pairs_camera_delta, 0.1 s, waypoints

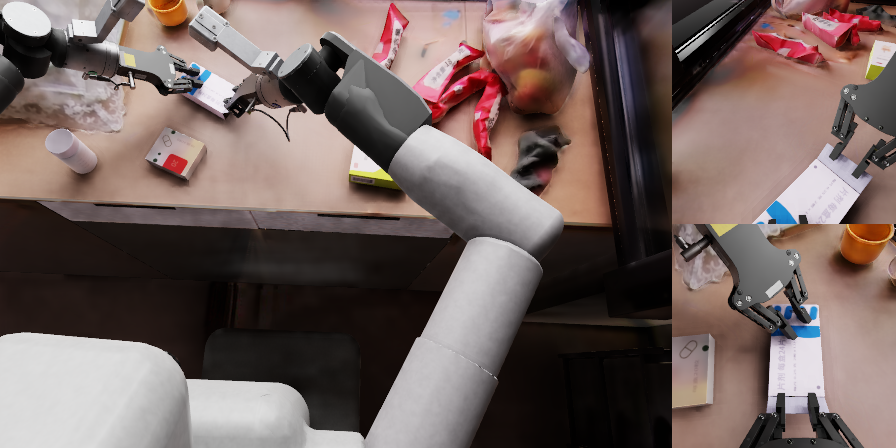R -182 -228 813, -57 -12 81, 54 -80 26, 20. L -263 -271 843, 73 0 68, 27 92 -29, 21. Camera 758, 1 -31 -95

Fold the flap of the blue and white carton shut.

R: position x=+7 y=+11 z=+14 rotation rx=-0.6 ry=+0.4 rz=-0.3 grip=+1 | L: position x=-1 y=+0 z=+0 rotation rx=-0.3 ry=-0.2 rz=+0.1 grip=-1
